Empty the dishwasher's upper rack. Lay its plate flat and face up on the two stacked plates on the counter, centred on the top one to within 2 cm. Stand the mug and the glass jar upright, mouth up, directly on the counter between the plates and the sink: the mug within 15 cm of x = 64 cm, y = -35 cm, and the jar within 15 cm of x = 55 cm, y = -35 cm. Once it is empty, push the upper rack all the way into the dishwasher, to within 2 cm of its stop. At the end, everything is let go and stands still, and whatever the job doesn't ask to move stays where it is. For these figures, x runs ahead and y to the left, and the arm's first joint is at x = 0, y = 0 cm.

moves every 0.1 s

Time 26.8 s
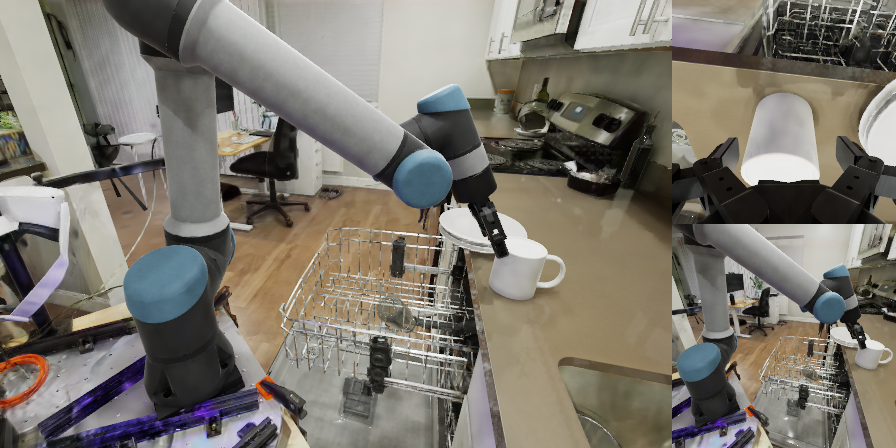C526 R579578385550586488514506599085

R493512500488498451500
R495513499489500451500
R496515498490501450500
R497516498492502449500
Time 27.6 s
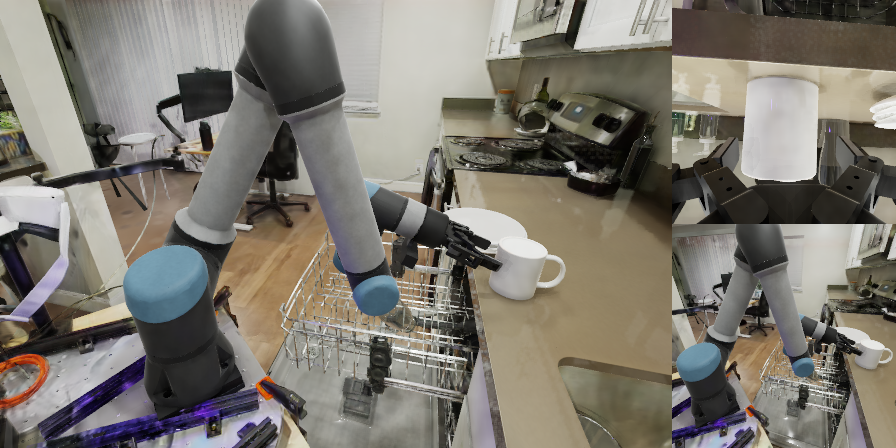C526 R581584386593530478521506598085

R492515497498506459500
R491513497499504470500
R492509498500503481500
R494506498500502490500
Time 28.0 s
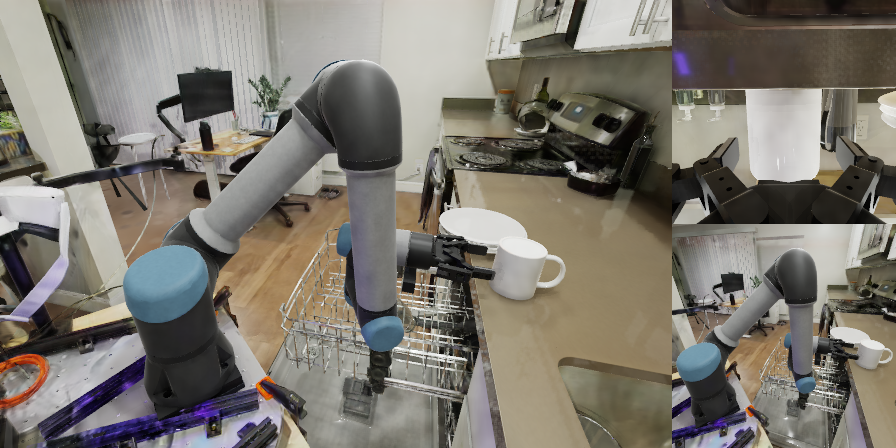C526 R579587385597503475525501597085

R496503499500501495500
R498502499
hold
hold
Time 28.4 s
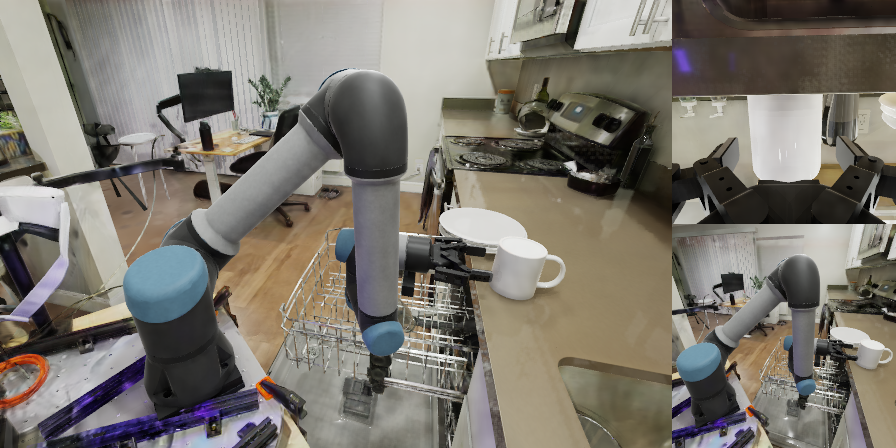C526 R579587385597500474526500597085

hold
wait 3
R505499498
R510499497
R519499494
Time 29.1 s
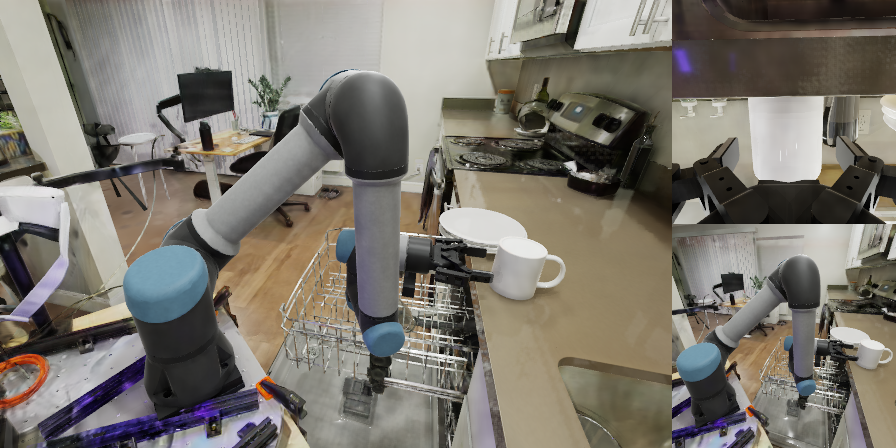C526 R579588385597500474526500597085

R527499492
R532499490
R536499490
R533500490
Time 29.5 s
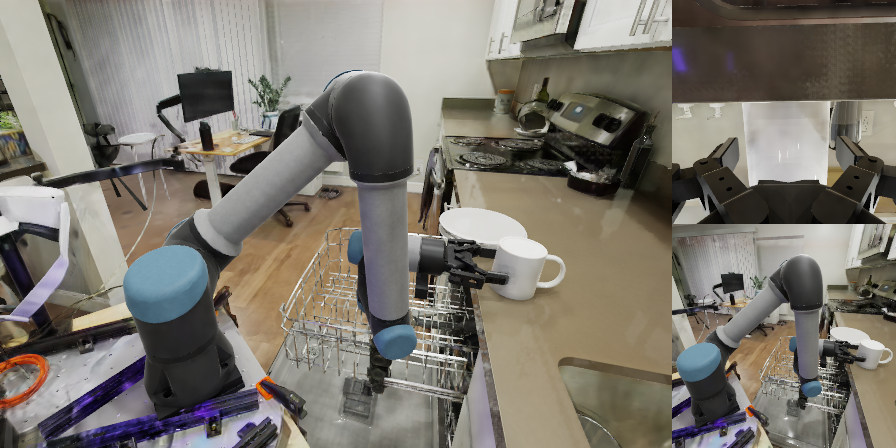C526 R586587383597500474526500597085

R529500492
R520500494
R513500496
R507501497
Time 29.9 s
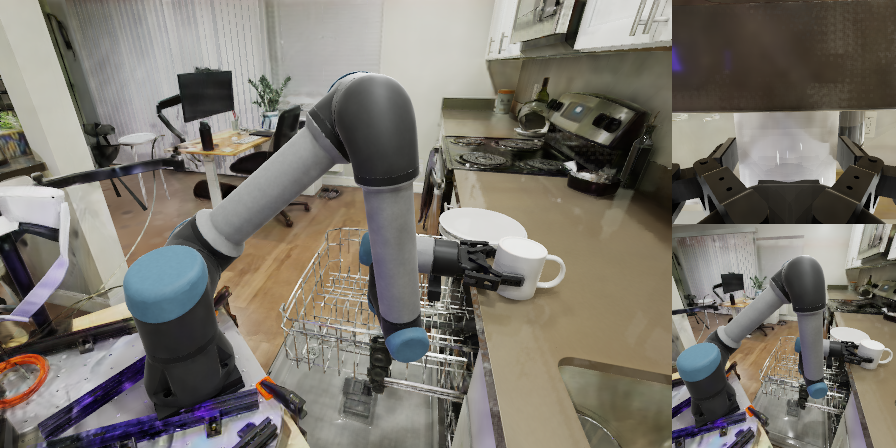C526 R592587381597500474526500597085

R504501498
R502501499
hold
hold
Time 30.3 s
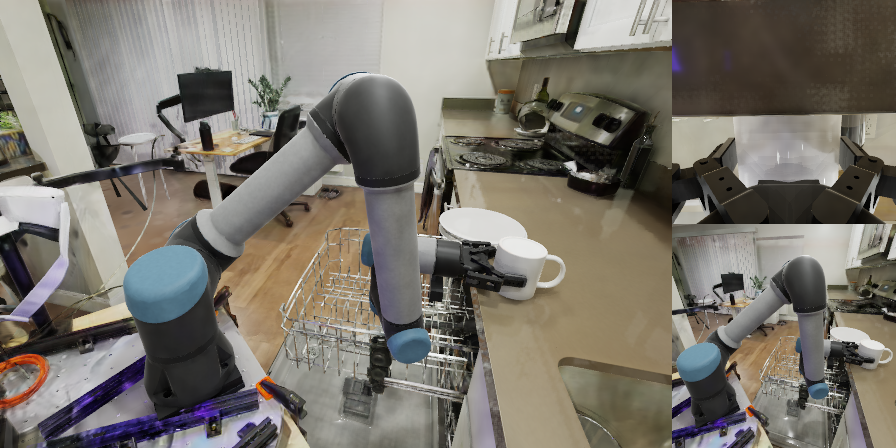C526 R592587381597500474526500597085

R500500500500500500460
R500500500500500500460
R500500500500500500460
hold
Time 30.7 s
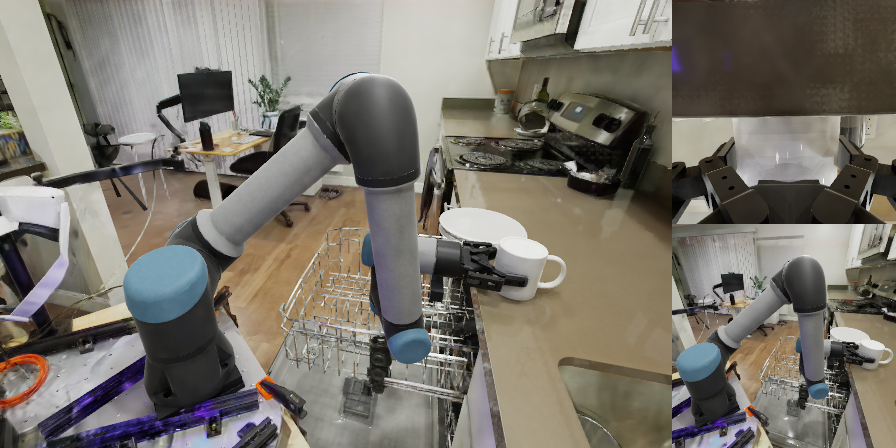C526 R592587381597500474526500597079

R500500500500500500460
R500500500500500500460
R500493500503500500460
R499487500506500499490
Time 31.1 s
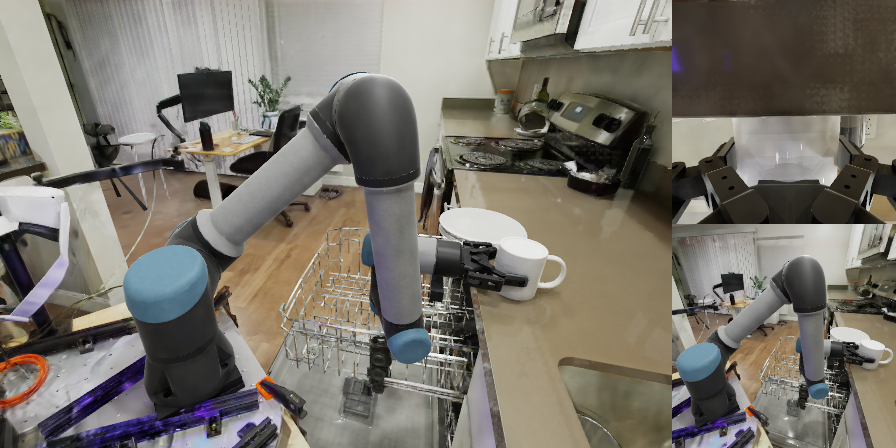C526 R592587381597500474526499597079

R499476501518500495490
R498467501529501492490
R498466501545501487490
R498467501558501484490
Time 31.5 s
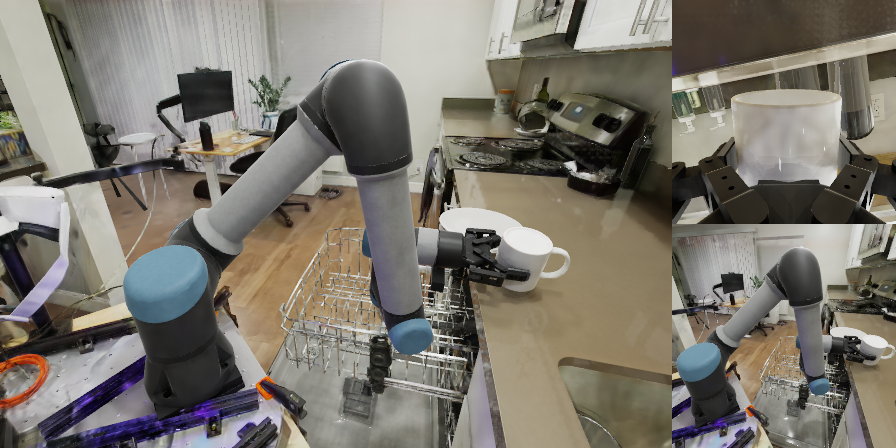C526 R593581381597501474526477594079

R498472501569500481490
R498476500575500479490
R498479500578500478490
R498480500579500478490
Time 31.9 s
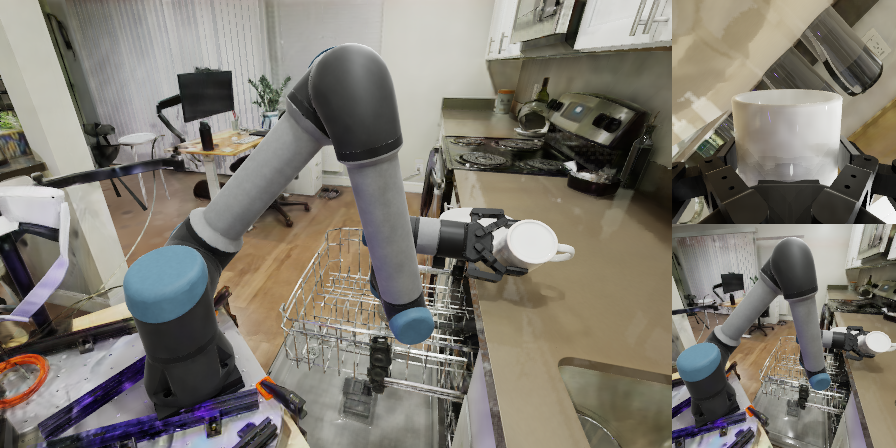C526 R592576381597501474518425563079

R500484500580501477490
R502486500581501477490
R506493499582501477490
R510498499582501476490
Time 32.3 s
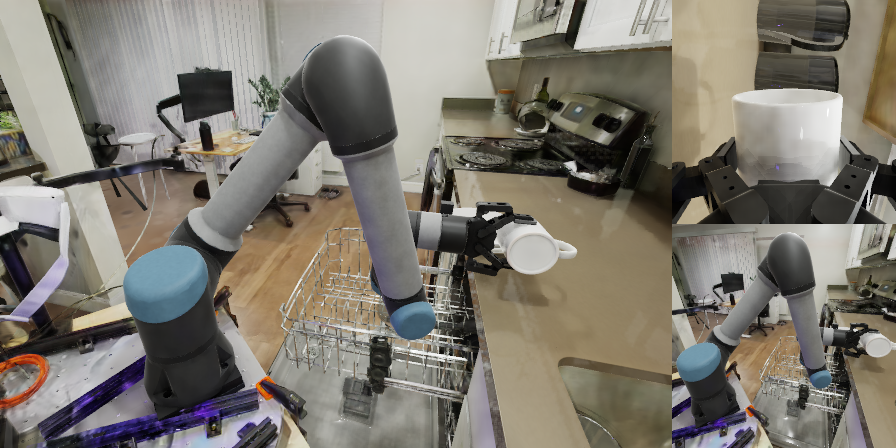C526 R593573381596501474502400502079

R514502498583500476490
R516506498583500476490
R518509498582500476490
R518511498582500477490
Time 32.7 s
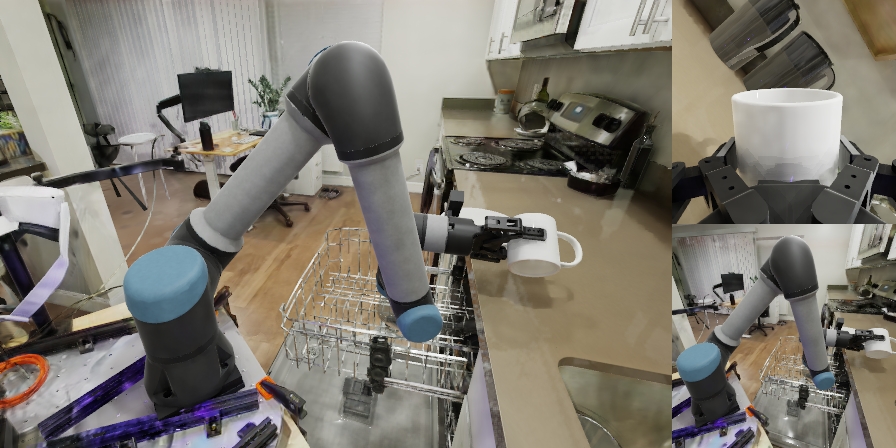C526 R596575381597501474484423438079

R518514498578500478490
R517517498575500479490
R513522498561500483490
R510527498548500486490
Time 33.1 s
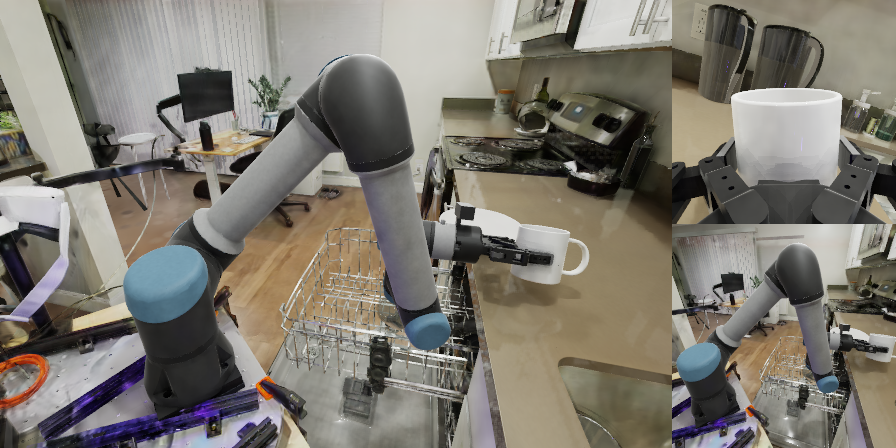C526 R600579380597501474475476406079

R506526499532500491490
R503524499520500494490
R501518500512500496490
R500513500506500498490
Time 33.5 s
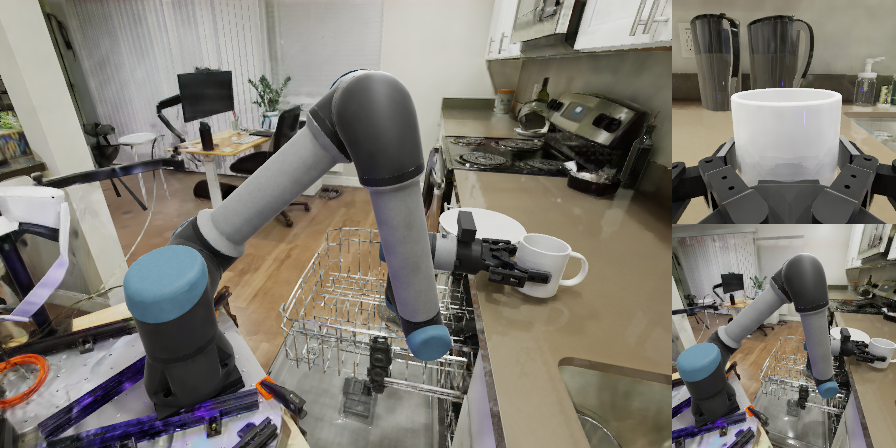C526 R602585380597501474474498403079

R500507500503500498490
R500503500
hold
hold
